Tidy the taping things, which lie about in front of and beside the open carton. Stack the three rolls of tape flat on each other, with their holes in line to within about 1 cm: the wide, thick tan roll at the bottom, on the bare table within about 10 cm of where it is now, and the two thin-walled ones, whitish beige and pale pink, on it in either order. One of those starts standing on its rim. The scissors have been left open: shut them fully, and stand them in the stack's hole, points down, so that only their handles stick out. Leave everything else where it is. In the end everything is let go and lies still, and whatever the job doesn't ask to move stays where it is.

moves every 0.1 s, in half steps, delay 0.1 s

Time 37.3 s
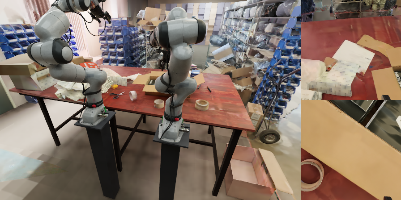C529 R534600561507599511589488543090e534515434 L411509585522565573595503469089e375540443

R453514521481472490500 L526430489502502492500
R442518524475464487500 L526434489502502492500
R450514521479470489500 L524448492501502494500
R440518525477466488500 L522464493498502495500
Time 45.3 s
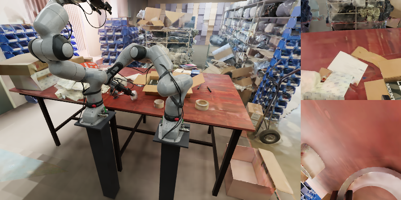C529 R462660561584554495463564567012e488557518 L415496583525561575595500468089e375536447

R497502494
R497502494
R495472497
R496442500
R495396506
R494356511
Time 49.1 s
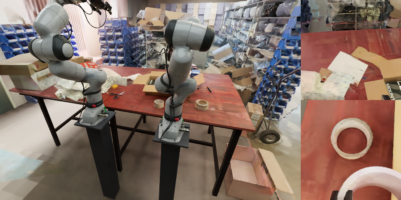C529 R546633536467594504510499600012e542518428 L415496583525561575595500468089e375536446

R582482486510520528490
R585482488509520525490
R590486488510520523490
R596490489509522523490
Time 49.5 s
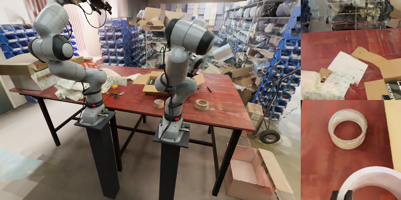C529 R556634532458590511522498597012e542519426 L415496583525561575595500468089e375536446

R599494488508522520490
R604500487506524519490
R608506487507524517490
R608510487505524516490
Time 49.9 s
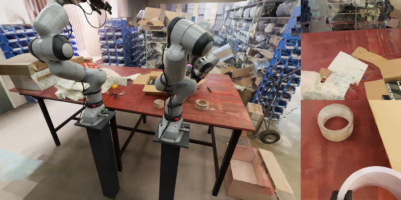C529 R569635529451584524540497592012e543518426 L415496583525561575595500468089e375536446

R612514484507524513490
R615518483506526510490
R613520483505526507490
R616522482506528505490
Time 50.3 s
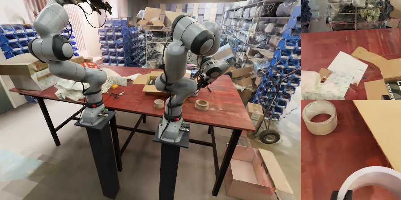C529 R582637526449578535555499584012e546517431 L415496583525561575595500468089e375536446

R618524481506528505490
R616524482507526504490e542480583
R613524483505524503490
R605524485502522501490
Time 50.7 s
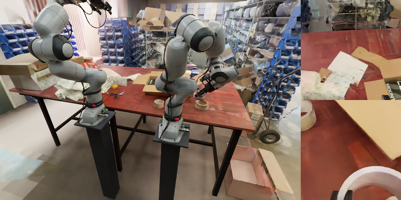C529 R594641522451573548570499572012e551515437 L415496583525561575595500468089e375536446

R595522487501516498490
R584518490499512497490
R574512492500508496490
R566506494500504496490
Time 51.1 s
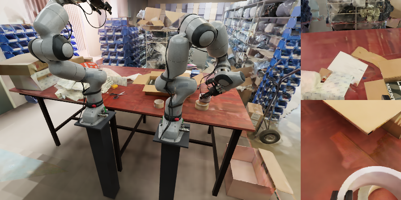C529 R604645520456571555579501561012e555513445 L415496583525561575595500468089e375536446

R559502495500502496490
R554500497
R552498496500498496490
R549498496501498494490
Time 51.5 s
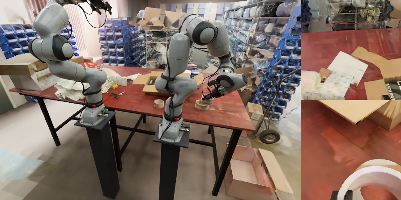C529 R608646519458570558582502557012e557513452 L415496583525561575595500468089e375536446

R550498495501500494490
R547498496501498494490
R542494497499496493490
R539494498498492490490e503500558
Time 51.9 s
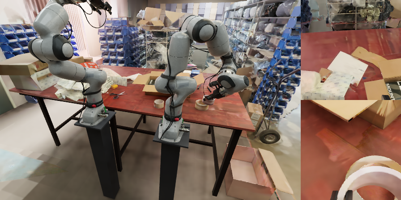C529 R610647518459569560584503554012e559512458 L415496583525561575595500468089e375536446

R536490501498492490490e503500542
R534486504503492490490
R532486503502492492490
R531486501502492492490
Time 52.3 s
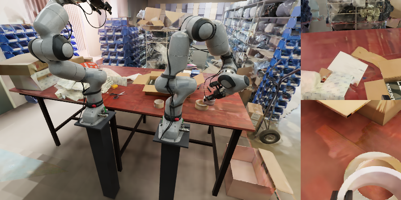C529 R611648518459570559584504554012e559512462 L415496583525561575595500468089e375536446

R528490499499494493490e502500522
R518496500500496496490
R509498500
R501502498e502500501
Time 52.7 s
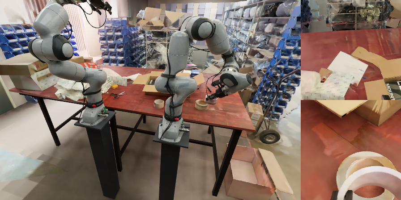C529 R615646518460570559583500556012e559512465 L415496583525561575595500468089e375536446

Re500500491
Re499500484
R498498504e500500479
R497496505e500500478
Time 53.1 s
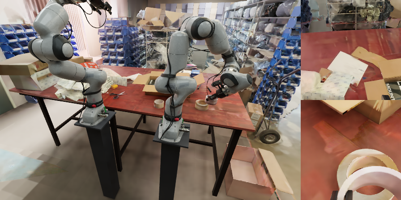C529 R615647517460571558582500557012e559512468 L415496583525561575595500468089e375536446

R497496505e500500478
R497498505
R497498505
R498498504e500500478
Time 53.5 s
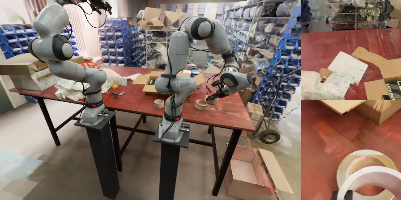C529 R615647518460571558582500557012e559512468 L415496583525561575595500468089e375536446

Re500500478
hold
hold
hold
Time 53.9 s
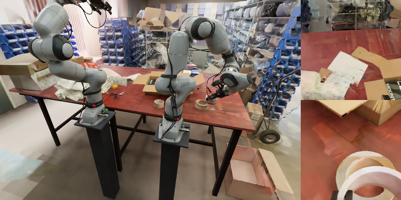C529 R615646518460570559582500557012e559512467 L415496583525561575595500468089e375536446

hold
R497502496
R498502495
R498502495
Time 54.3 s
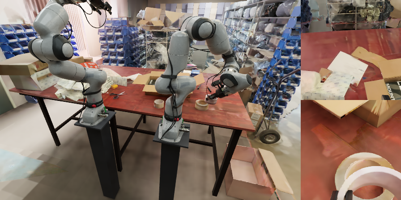C529 R615646519460570560583500556012e559512465 L415496583525561575595500468089e375536446

hold
hold
hold
hold
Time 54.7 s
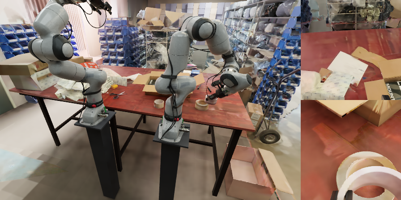C529 R615646518460570559583500556012e559512464 L415496583525561575595500468089e375536446

hold
R488500519499500497490e498502447
R476500537e497502428
R460498563503500495490
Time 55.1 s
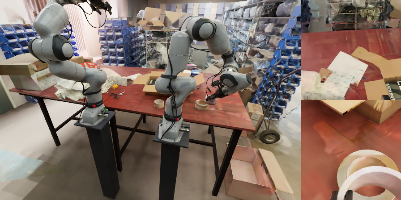C529 R615647519460572557582501557012e559512463 L415496583525561575595500468089e375536446

R447494579507500495490
R452494565506500497490
R455512551504500497490
R462528539
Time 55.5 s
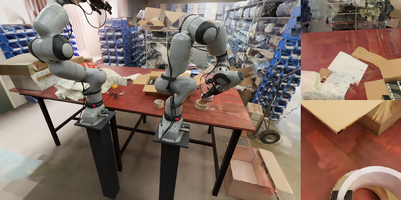C529 R609647529462573558582497557012e559513454 L415496583525561575595500468089e375536446

R472544524
R481556515
R494558499
R507556486492498494490e466502699
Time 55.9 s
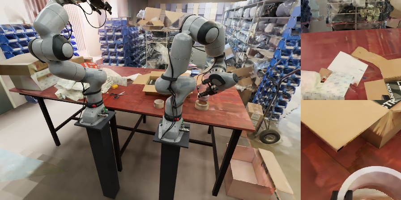C529 R603649535462568562583497555012e560513457 L415496583525561575595500468089e375536446

R517544484488496489490e466506660
R521530491489496490490
R517516498495496493490
R514506503499498493490
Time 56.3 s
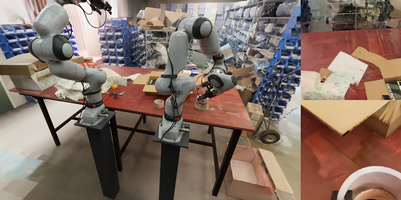C529 R603655533462572558583499556012e557512474 L415496583525561575595500468089e375536446

R513504505503498495490
R513504505503500495490e492504537
R511506501500500496524e493504535
R510508494497500496524
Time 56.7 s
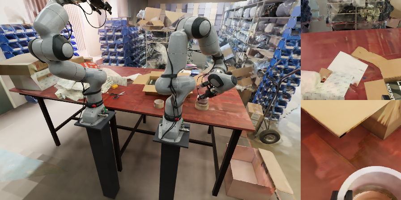C529 R604654534463571559583497556012e557513477 L415496583525561575595500468089e375536446

R505508494496498498524
R503506495498498499514
R502504496
R499504497
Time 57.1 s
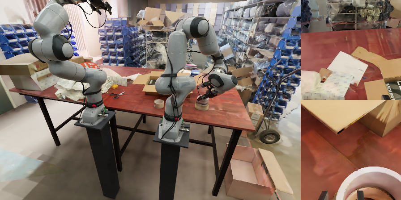C529 R605655533463572559582496557035e556513480 L415496583525561575595500468089e375536446

hold
R496498503
R498496504
R498496504
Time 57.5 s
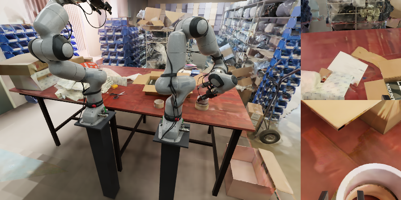C529 R605656533463573558582496557036e556513481 L415496583525561575595500468089e375536446

R498496504
R499496502
R504470493
R510444485
R517402475e510500209
R523356483515508501500e475512194
R509340500510518494500e424522223
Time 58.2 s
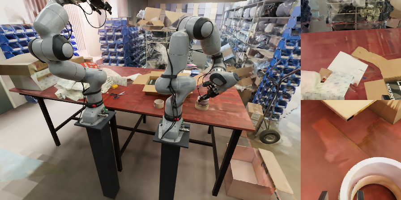C529 R606653528460577550580503560036e556513466 L415496583525561575595500468089e375536446

R494348508497524485500
R462388525482526479500
R436432536468524479500
R424464537459524479500
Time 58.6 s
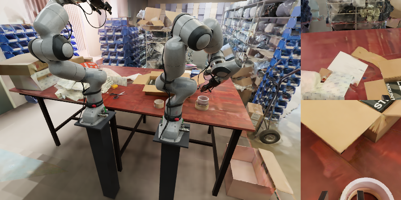C529 R606631530469579553586500551036e544514437 L415496583525561575595500468089e375536446

R424480533456526481500
R427484527454528480500
R427482523456530481500
R425484517458530480500
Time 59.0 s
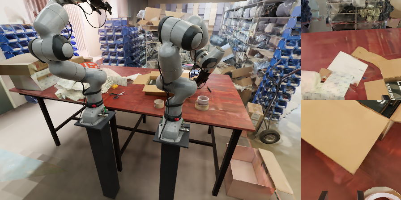C529 R593625538481591537591502541036e531516433 L415496583525561575595500468089e375536446

R421484513461530484500
R441490501471522487500
R443492497473522488500
R439492495472524490500
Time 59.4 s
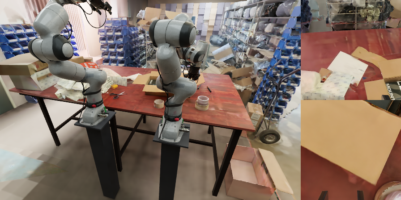C529 R580624543491597522596503529036e524516435 L415496583525561575595500468089e375536446

R441492496472524490500
R435496500472524490500
R429500501473524491500
R425506501473524491500
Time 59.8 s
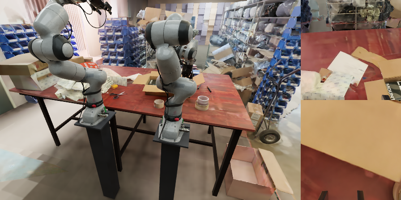C529 R569624543495599510598503517036e520516437 L415496583525561575595500468089e375536446

R420516501474524493500
R416524501476524494500
R411532501479526498500
R435526504484520501500
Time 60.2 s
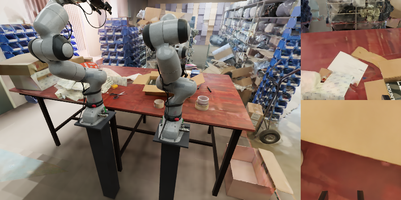C529 R558626543500600499600500506036e518516438 L415496583525561575595500468089e375536446

R434534501486518502500
R431540498486520504500
R420548494486524504500
R437538496489518503500
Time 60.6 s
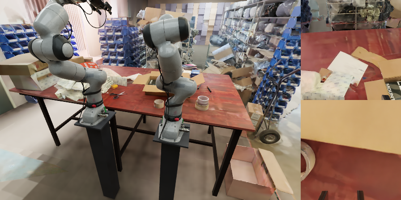C529 R548631542500600492600500496036e518515441 L415496583525561575595500468089e375536446

R437540494490516502500
R442542494492516503500
R442542494493518501500
R446542494493516501500
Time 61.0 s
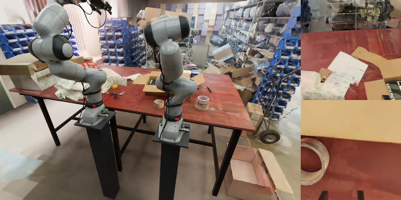C529 R540636540498599487599500489036e519514444 L415496583525561575595500468089e375536446

R455538495496514500500
R462532496497512501500
R468528497497510501500
R472524497497510501500
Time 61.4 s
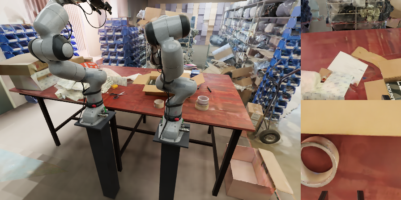C529 R534640539497599485599500484036e520513447 L415496583525561575595500468089e375536446

R474522498498508499500
R473522499498508499500
R471522499498508499500
R474520498500508500500
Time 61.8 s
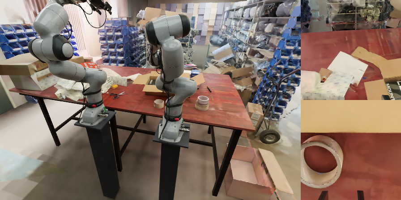C529 R532642539497599483598500481036e521513449 L415496583525561575595500468089e375536446

R479516498500506500500
R485514499
R489512499
R489510499
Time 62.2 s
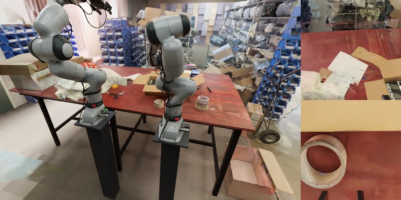C529 R530644539497598483598500480036e521513450 L415496583525561575595500468089e375536446

R489510499
R489510499
R491508500
R494506499
hold
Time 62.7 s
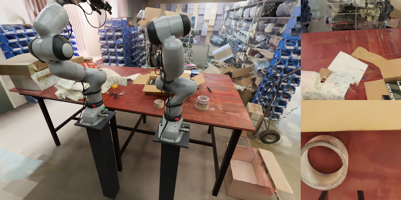C529 R529645539497599483598500479036e522513450 L415496583525561575595500468089e375536446

hold
hold
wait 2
R503520504
R502544505
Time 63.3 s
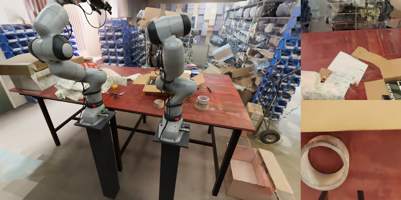C529 R529645539497599483598500478036e522512451 L415496583525561575595500468089e375536446

R502572505
R500592504
R498584504
R500580500
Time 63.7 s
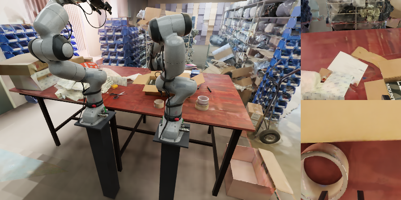C529 R529654540496599485597501477036e525511458 L415496583525561575595500468089e375536446

R505578498
R508568497496496495500
R508560493497496496500
R507544495
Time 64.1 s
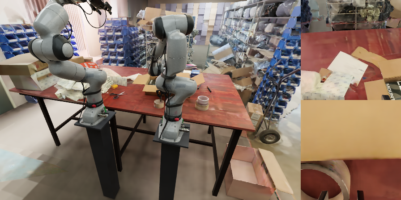C529 R528665539495599484597501477036e530511472 L415496583525561575595500468089e375536446

R508530497
R510514498497496496500
R511504501498496495500
R510500503500496496464
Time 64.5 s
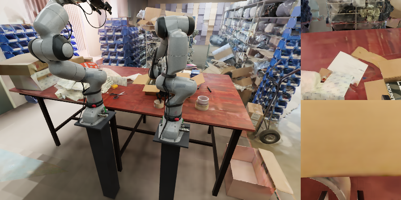C529 R527670538494598483597502476036e533511478 L415496583525561575595500468089e375536446

R511498506500494496464
R509498505500494496465
R507498504500496496482
R505498503501498498491
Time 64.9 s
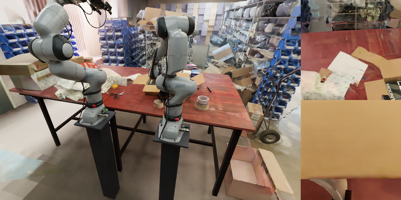C529 R528670538495598483597501478010e534511479 L415496583525561575595500468089e375536446

R504498502501498498491
R504498502500500500491
hold
hold
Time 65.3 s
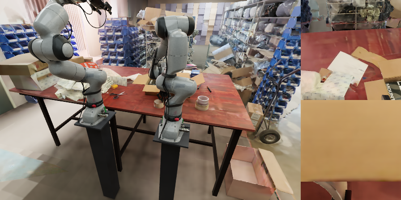C529 R529670539496598483598500478010e533511479 L415496583525561575595500468089e375536446

hold
hold
R505468498
R512440499
R522394498
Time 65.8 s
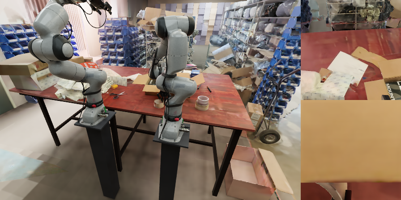C529 R529669539496598483598500478010e533511477 L415496583525561575595500468089e375536446

R530356498
R536332496
R534324495508496502491
R540358492509496505491
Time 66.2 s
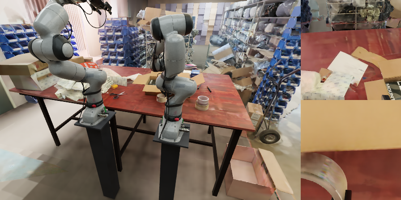C529 R536652539498598480597497477010e526511462 L415496583525561575595500468089e375536446

R549396489508496506491
R558428488505496507491
R547460488501496507491
R557476489499496506491
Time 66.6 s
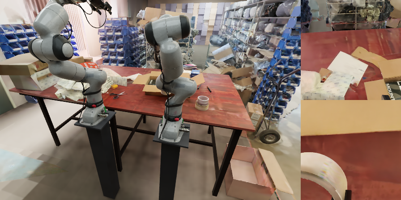C529 R544636538499599483597497476010e520514446 L415496583525561575595500468089e375536446

R567482492499494506491
R581484493499494506491
R564486495500494509491
R565486496500494509491
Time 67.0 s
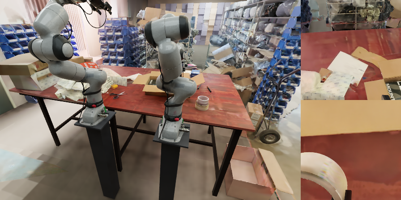C529 R556633537499599484597497476010e520514446 L415496583525561575595500468089e375536446

R569488498498494508491
R580488499498494508491
R563492501498494508491
R564494502497494510491
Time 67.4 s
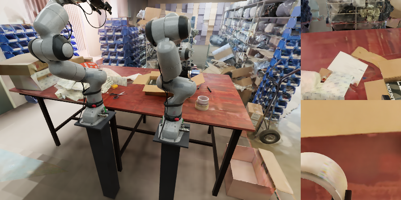C529 R568631535500599484597497476010e521513448 L415496583525561575595500468089e375536446

R571496503498494508491
R580496502498494508491
R566498503498494508491
R570502505500494509491
